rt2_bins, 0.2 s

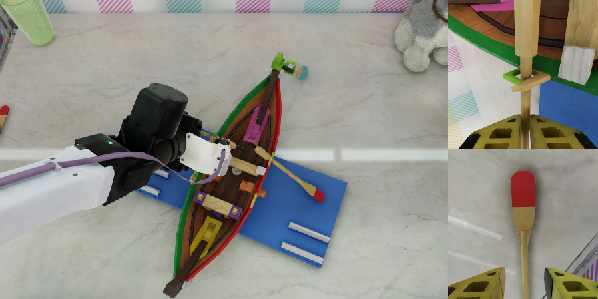R 351 -486 42, -2 -1 -100, 43 -91 0, 29. L 368 79 103, 63 -31 -71, -65 29 -70, 5. Camera 12 2 714, 46 3 -89, 1 -100 -2

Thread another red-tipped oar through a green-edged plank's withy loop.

0 128 128 128 128 128 128 173 127 127 127 125 129 127 255
